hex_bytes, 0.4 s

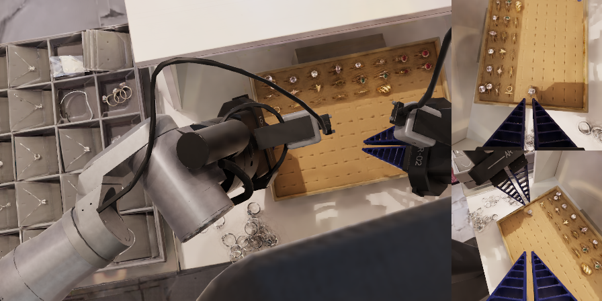R 196 745 183, -70 70 17, 23 -1 97, 10. L 68 789 210, 47 80 37, 27 27 -93, 12. Camera 875, 0 97 23, 100 0 0

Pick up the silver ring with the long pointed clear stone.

800800800800800800EA56477EC7909756A14FFE4B
